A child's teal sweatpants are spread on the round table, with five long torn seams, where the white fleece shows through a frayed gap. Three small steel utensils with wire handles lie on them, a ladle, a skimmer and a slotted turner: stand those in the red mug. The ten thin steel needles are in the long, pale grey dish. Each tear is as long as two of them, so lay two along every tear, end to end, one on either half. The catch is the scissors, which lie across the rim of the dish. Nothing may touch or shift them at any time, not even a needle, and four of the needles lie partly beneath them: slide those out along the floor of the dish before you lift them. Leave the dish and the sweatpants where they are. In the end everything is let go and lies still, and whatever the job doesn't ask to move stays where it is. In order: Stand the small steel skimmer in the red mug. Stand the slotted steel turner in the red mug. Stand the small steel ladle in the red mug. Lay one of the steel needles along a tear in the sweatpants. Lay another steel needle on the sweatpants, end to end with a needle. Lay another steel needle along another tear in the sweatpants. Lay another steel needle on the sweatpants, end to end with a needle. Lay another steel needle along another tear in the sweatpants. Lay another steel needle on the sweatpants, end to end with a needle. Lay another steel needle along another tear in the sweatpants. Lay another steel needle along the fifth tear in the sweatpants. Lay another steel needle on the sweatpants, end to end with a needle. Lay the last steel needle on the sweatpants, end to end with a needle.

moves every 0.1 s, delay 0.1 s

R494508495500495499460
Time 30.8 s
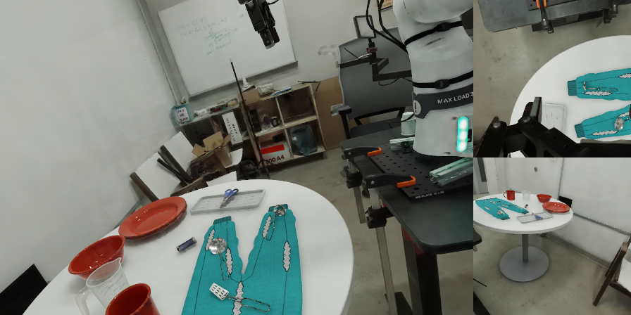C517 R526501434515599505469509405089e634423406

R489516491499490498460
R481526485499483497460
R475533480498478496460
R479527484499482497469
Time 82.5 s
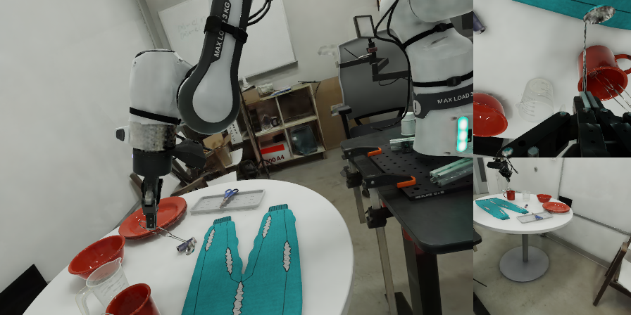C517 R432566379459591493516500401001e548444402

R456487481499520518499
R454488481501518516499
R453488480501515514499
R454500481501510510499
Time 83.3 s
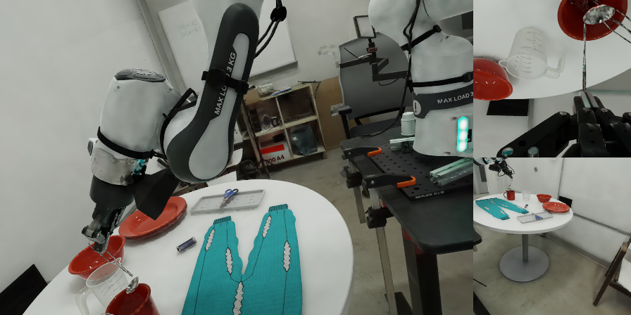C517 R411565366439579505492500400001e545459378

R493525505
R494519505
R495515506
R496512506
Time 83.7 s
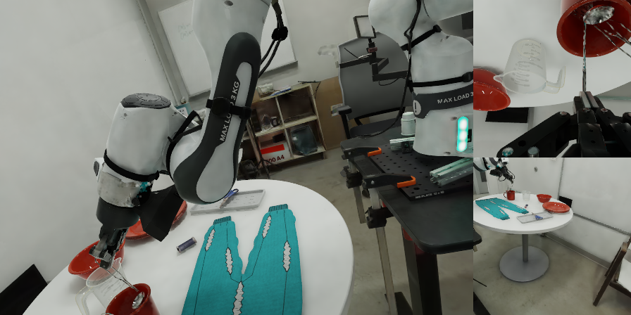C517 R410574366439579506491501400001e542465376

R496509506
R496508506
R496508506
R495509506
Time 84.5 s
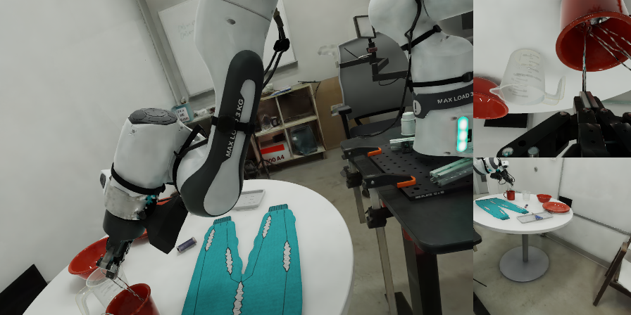C517 R411580366439579506491501400001e541469375

R495499507
R496499507
R496500507
R497500506
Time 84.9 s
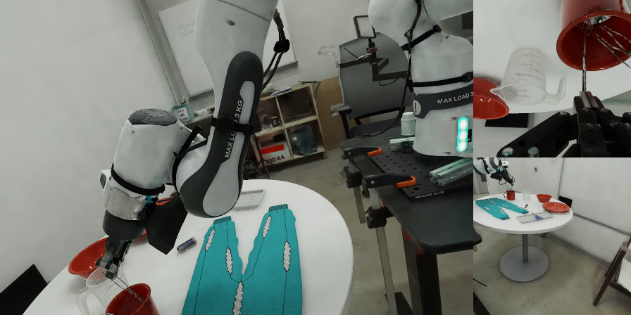C517 R410579366439579506490500400001e540469375

R498501503
hold
hold
R501500498
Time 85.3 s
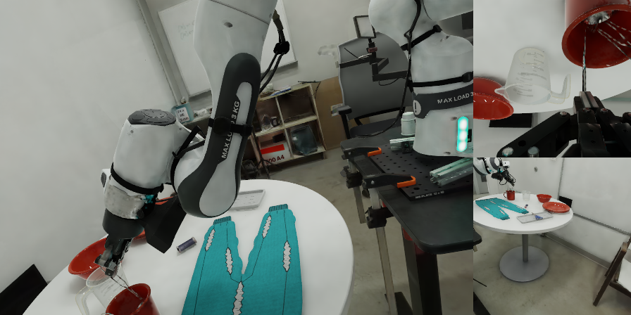C517 R409579368438579507489499401001e540470375

R501500498
R501500498
hold
hold
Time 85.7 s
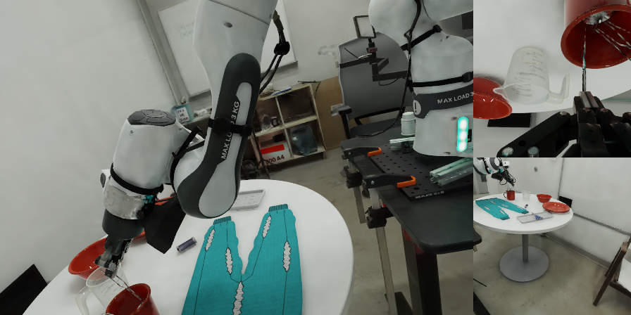C517 R409580367438579506490500401001e540470375

hold
hold
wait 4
R501500500500500500535
R501500501500500500535
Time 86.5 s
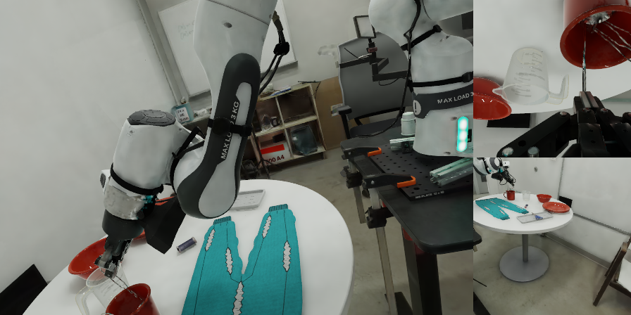C517 R409580367439579506490499401002e540470376

R501500501500500500532
R501500501500500500523
R501500500500500500513
R501500500
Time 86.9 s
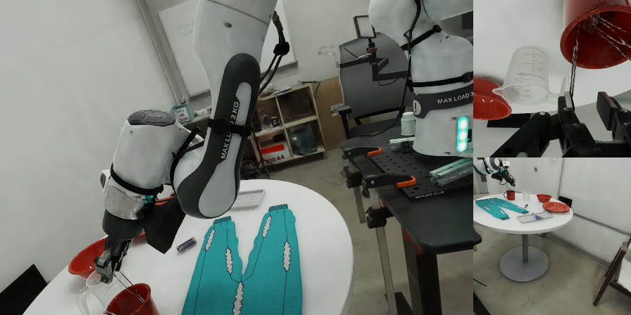C517 R409580367439579506490499401034e540470376

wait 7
R505490500
R509480500
R516470510500501498477
R523464520500501497477
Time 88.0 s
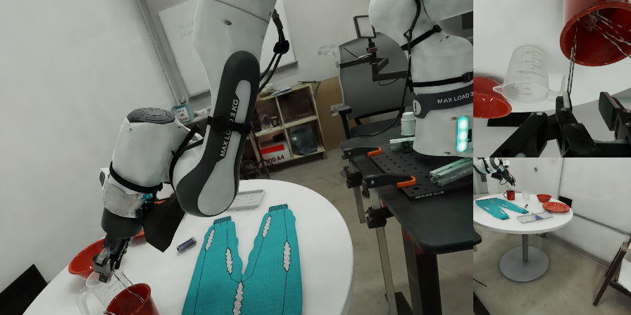C517 R409578367438578506489499401035e540468376

R524475533501502494479
R524489544501503492490
R521501550500504490500
R516505536500502493500
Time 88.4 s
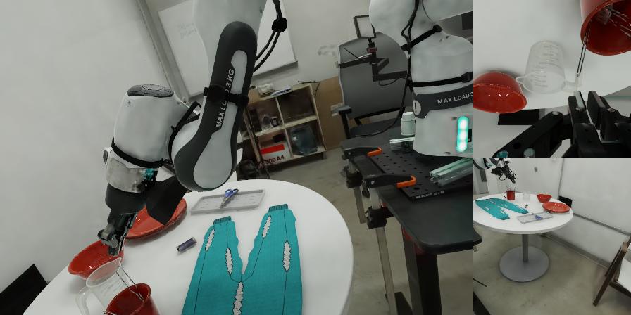C517 R413571376441581507487499401012e543460380

R514507535500502493500
R514508535500502492500
R514510539499502491500
R511505531499501493500
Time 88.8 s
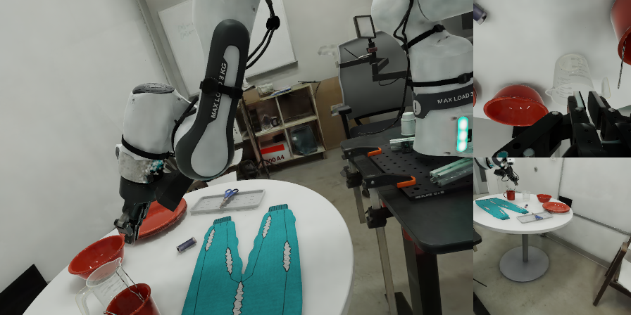C517 R416575387447585508483499401013e541458388

R510505534499502493500
R512506537500502492500
R513508541500503491500
R511505532500502493500
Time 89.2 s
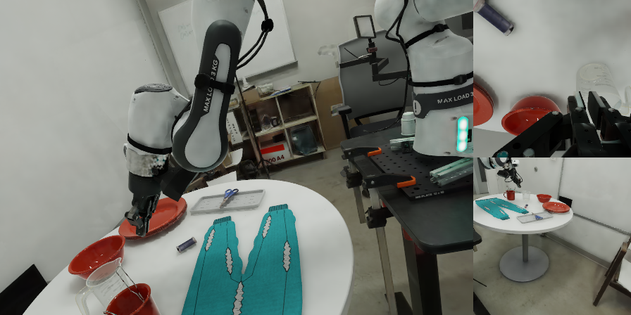C517 R418577398453588508481499402013e539457395

R510506534500502494500
R511507536499502493500
R512510542499503492500
R510506533499502493500
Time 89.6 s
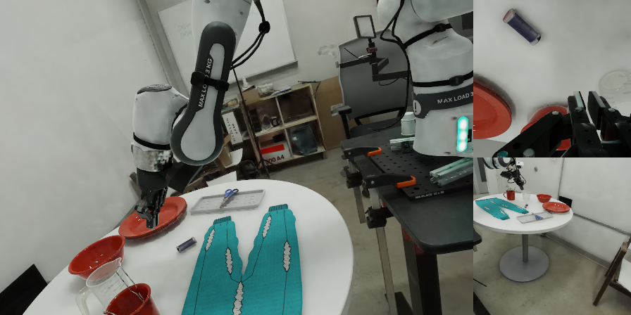C517 R420580408459591508478499402013e538456402

R508506536499503493500
R508507536499503493500
R508509541499504492500
R505507532499503494500
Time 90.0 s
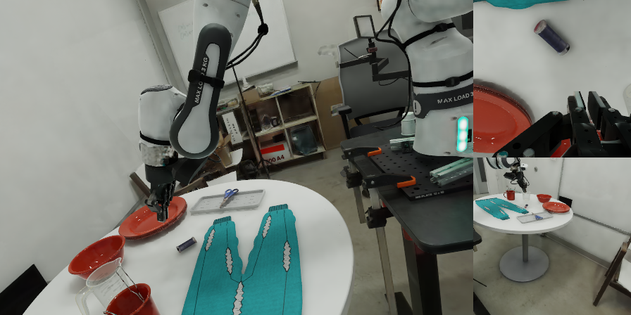C517 R424582419465593508476499403013e538456409

R504508535499503493500
R504510537498503493500
R504513542498504492500
R501511533498504494500
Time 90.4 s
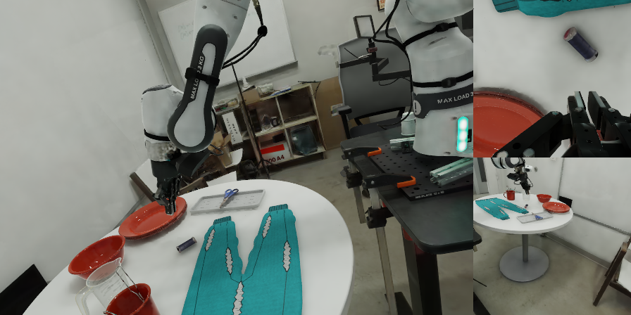C517 R426584430472596508473500404013e538456416

R500514535498504494500
R500517537498504494500
R501519542498505493500
R499516534498504494500
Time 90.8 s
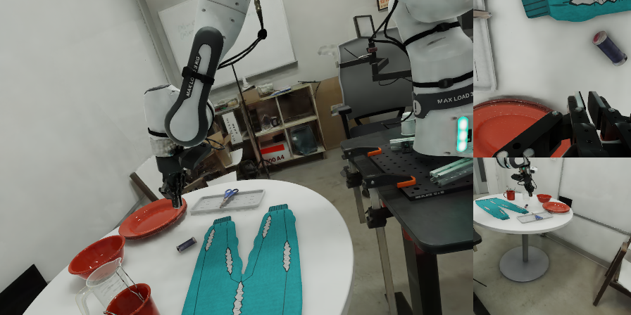C517 R429586441478597507470500404013e537457421

R499517536498504494500
R500517537497504493500
R501519543497505493500
R498516534498504495500
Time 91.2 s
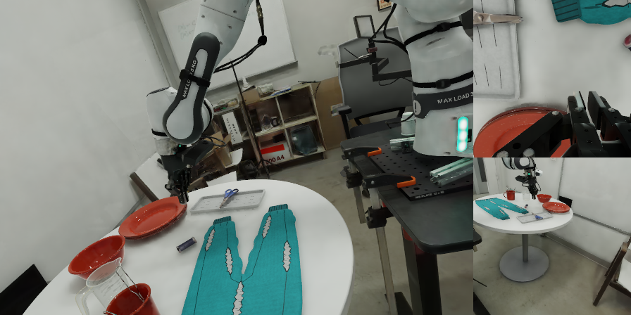C517 R431589451484599505468500405013e537460427

R498517537498504495500
R499518538497504494500
R501519543497505492500
R499517535498504494500e491528512
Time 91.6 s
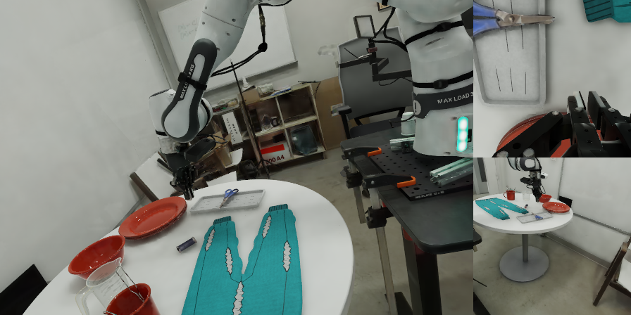C517 R433591462490599504465500406013e536465432

R498517534498504495500
R498517531498504495500
R499517531499504495500
R499516531500504495500
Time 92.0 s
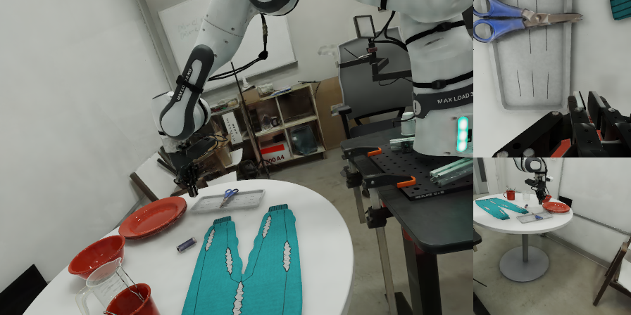C517 R434594470495600500462498407013e535470436

R499515529500503496500
R498513523500503497500
R497514518501502497500
R498515514501502498500
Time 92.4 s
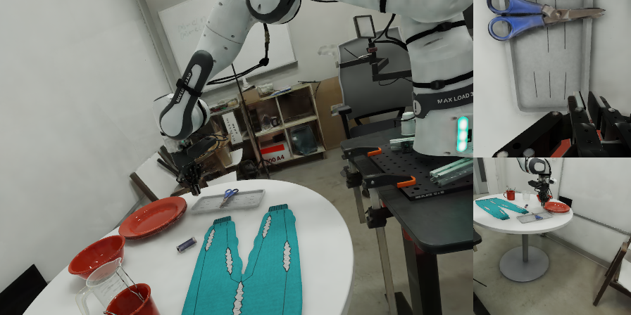C517 R434596476498600499461498408013e534474439

R498517512501502498500
R499518512501502498500
R499517513501502498500
R499516513501502498500
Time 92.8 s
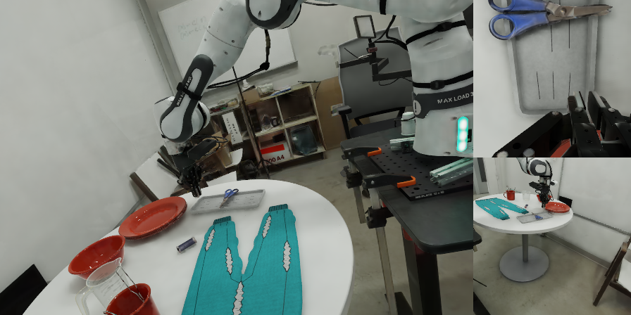C517 R434598478499600498461498408013e533477440

R499513512
R499510510
R499508509
R500507508
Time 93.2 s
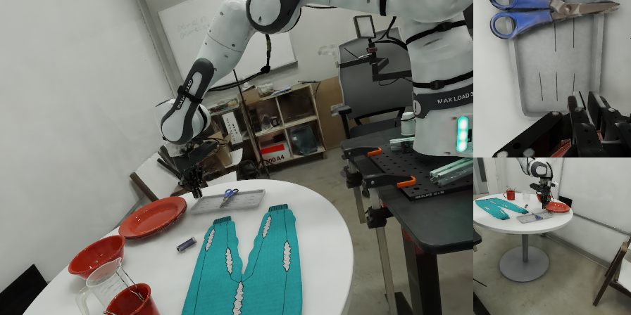C517 R434600479499600498460498408013e533479440

R500507508
R500507508
R500507507
R499506505
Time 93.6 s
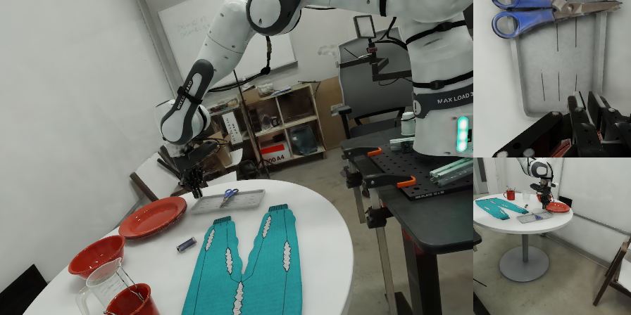C517 R434601480500600498460498408013e533480441

R499503502
hold
hold
R500498499
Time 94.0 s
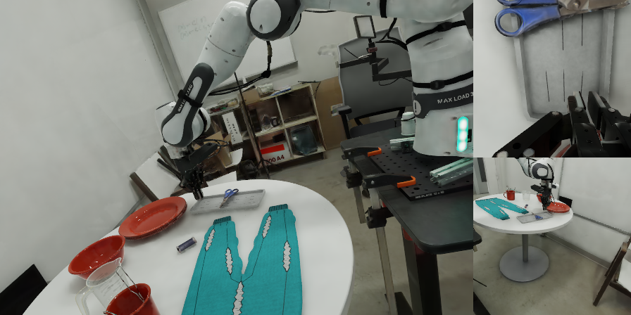C517 R434602481500600499460499409013e532482441

hold
R502499500
R502499500
hold
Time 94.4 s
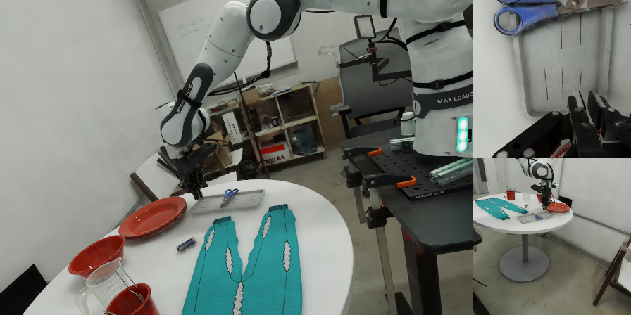C517 R434602481500600499460500409013e532482440

hold
hold
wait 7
R502508499
R501514499
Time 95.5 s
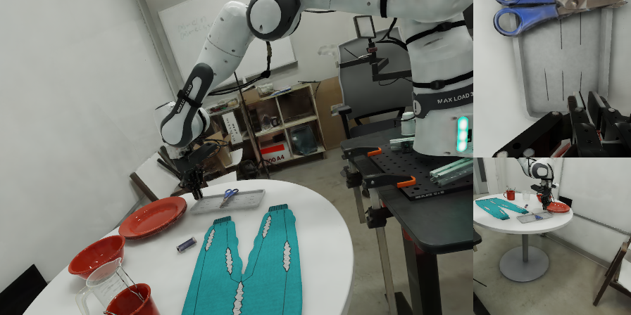C517 R434602481500600499459500409013e532482440

R500517499
R498519500
R496520500
R494519501501499502500
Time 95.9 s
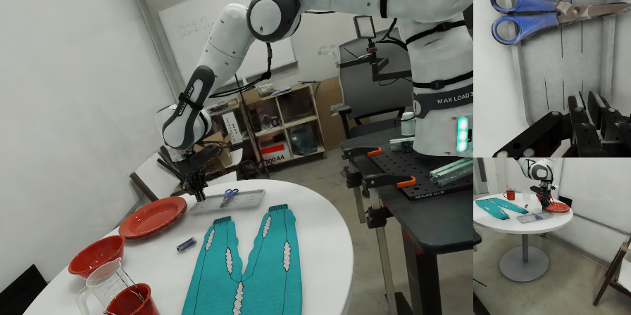C517 R436605480502600499459500409013e532483440

R492515502501499503500
R490514502501499503500
R489513503501499503500
R488512503501499503500
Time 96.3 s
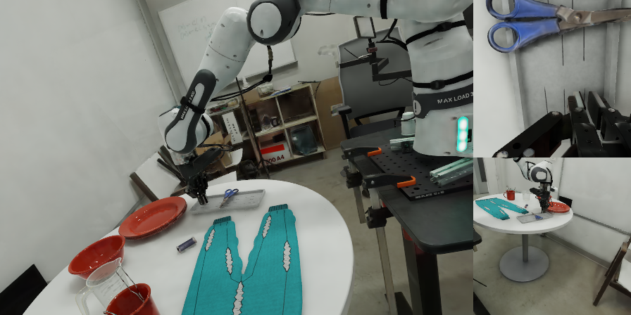C517 R437608480503600498459500409013e532485440

R487511503501499503500
R487510503501499504500
R487510503501499504500
R488510503501499503500
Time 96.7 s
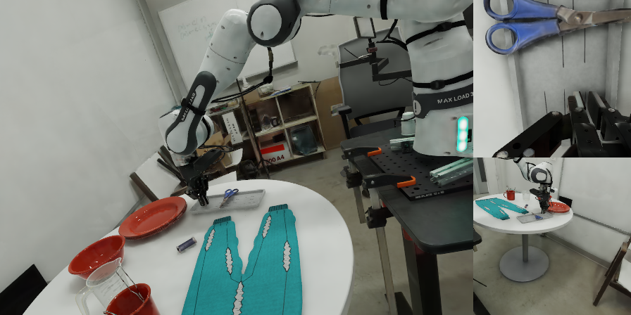C517 R437609479503600498459500409013e532485440

R488509503501499503500
R488509503501499503500
R488509503501499503500
R488508503501499503500
